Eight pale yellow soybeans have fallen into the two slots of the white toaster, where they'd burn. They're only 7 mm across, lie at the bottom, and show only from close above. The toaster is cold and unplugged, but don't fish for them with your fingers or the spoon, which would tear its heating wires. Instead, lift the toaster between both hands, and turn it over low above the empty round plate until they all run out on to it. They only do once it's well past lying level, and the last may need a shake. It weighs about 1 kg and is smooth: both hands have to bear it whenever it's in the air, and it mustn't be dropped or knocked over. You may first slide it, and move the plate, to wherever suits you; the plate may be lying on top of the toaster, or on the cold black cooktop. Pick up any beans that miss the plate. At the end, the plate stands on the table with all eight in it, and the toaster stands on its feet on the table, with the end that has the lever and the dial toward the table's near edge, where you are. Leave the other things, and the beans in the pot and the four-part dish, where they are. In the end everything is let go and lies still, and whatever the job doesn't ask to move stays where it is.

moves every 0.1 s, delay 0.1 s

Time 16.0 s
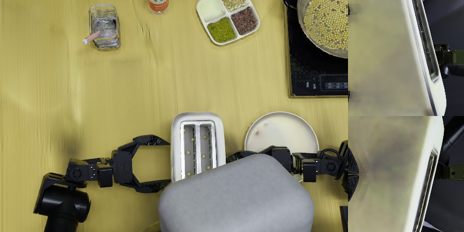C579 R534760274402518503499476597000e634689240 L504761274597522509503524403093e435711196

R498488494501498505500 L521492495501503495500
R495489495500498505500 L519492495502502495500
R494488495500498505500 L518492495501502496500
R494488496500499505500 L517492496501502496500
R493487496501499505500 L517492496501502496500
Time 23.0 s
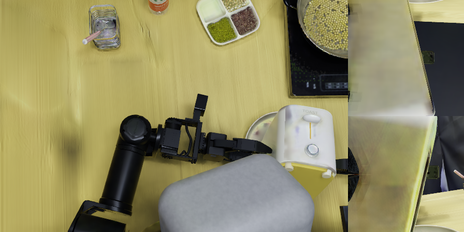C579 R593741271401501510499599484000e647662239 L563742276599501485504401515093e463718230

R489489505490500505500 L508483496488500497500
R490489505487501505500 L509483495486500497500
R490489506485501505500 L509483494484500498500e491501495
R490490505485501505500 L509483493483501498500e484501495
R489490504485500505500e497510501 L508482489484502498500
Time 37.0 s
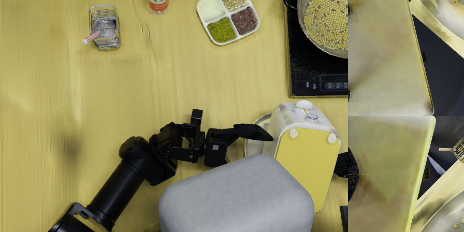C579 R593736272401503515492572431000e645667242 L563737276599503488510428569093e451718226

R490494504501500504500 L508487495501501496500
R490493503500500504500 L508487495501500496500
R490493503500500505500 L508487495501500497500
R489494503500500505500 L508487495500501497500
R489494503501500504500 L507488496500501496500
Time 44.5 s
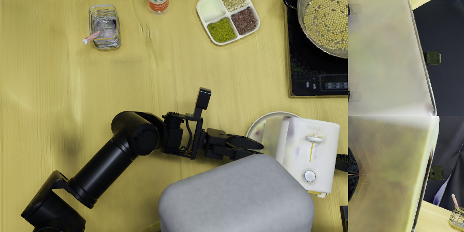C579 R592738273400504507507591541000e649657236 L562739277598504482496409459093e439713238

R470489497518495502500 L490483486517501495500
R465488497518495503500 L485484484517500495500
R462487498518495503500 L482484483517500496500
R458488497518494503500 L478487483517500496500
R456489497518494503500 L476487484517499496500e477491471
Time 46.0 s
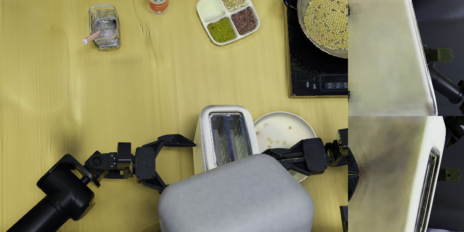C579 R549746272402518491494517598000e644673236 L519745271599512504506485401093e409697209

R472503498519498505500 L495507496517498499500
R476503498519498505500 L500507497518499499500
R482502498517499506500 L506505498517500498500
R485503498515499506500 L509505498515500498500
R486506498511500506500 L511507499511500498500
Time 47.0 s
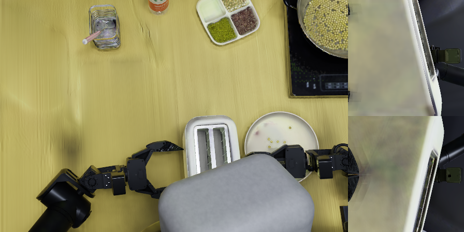C579 R543762272402520496491477597000e633692234 L513763271598515512508524403093e419706207

R487495497501499505500 L513495498501501496500
R487493497501499504500 L513493498501501496500
R488493497501499504500 L511492498502501496500
R489494497501498504500 L510493497502501497500
R490495497501498504500 L510495498501501498500
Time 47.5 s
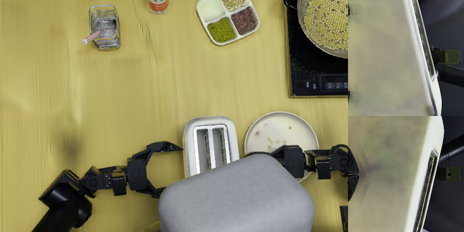C579 R543764273402520497492476597000e631694234 L513765271598514513509524403093e421707207

R491495498501499503500 L509495498
R491494498500500503500 L508495498501501497500
R491494497 L509494498501501497500
R491494497 L509494498
R491494497 L509494498
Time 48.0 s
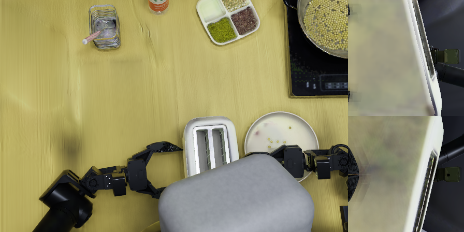C579 R543765273402519496492476597000e630695235 L513766271598514513509525404093e422708208

R491494497 L509494498
R491494497 L509494498
R491494497 L509494498
R491494497 L509494498
R491494497 L509494498
R497497499500500501500 L503498498500501499500
R502500500500500500500 L498502498499500501500
R510499501 L490501497
R518498502 L482500497
R523499504499502497514 L482498497
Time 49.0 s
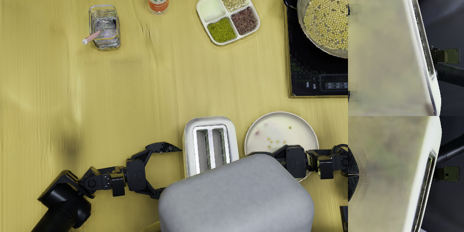C579 R545764273402519496492476597000e631694235 L511766271598514512509524403093e421707208

R524498505497503494510 L486498498
R529496506496505492526 L489495496
R533494507495506492520 L487494496
R532495505495505492514 L487494496
R531496506496504492524 L487494497
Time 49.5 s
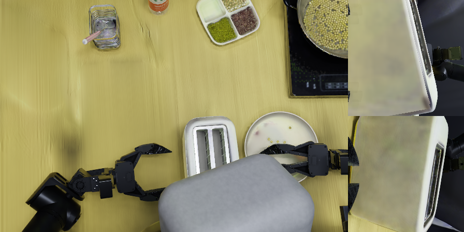C579 R560763276405530503497483598024e639683234 L505764269598514512509524403093e417704207

R532495506495505491521 L487493497
R532496506495505492515 L488494497
R531495505495505492524 L488494496
R533496505495505491520 L487494496
R532495505496505492515 L487494496
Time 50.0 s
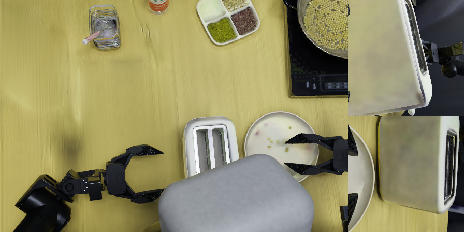C579 R577761280411544509505491599054e646667234 L499761268598514512509524403093e413701206

R529497504496505492525 L488494497
R525498502495504493521 L490495497
R521497503496503495515 L491496497
R516498502497502496506 L493496497
R513499500498502496500 L494497498
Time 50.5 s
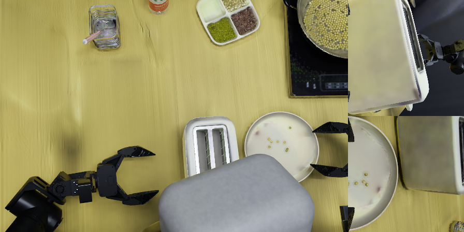C579 R591759283418555512512496599083e649655236 L494759267598514513509524403093e410698205

R511499500498502497510 L495497499
R508499500498501498509 L495498499
R506499500498501498508 L496498499
R505499500 L497498499
R505500500499501499500 L497498499
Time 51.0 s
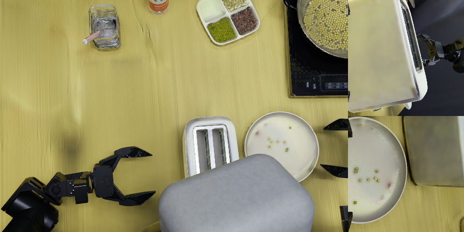C579 R596758284421560513515498599092e650651236 L492758267598514512509524403093e409697205

R505500499499501498500 L497498499e502501497
R506500499 L497499499e502501497
R503499499 L498498500
L498499500
L499499500
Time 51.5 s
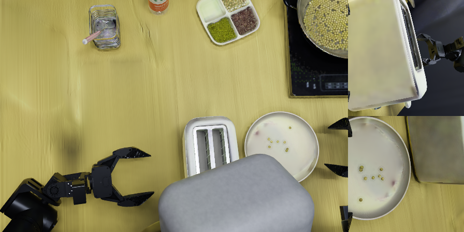C579 R598758285422561514516499599093e650649236 L492757266598514512509524403093e409697204

hold
hold
hold
hold
hold
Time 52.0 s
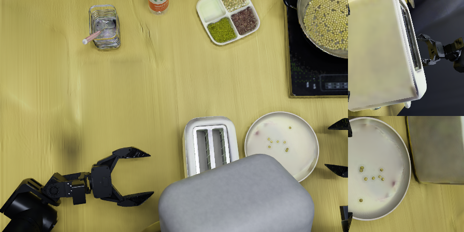C579 R598758284422561513516499599093e650649236 L491757266598514512509524403093e409696204

hold
hold
hold
hold
hold
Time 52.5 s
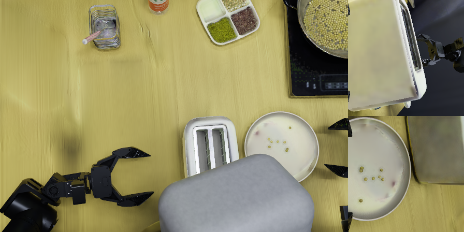C579 R598758284422561513516499599093e650649236 L491757266598514512509524403093e409696204

hold
hold
hold
hold
hold
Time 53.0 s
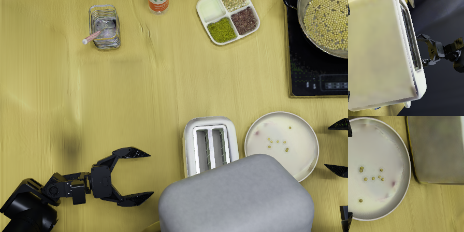C579 R598758284422561513516499599093e650649236 L491757266598514512509524403093e409696204

done
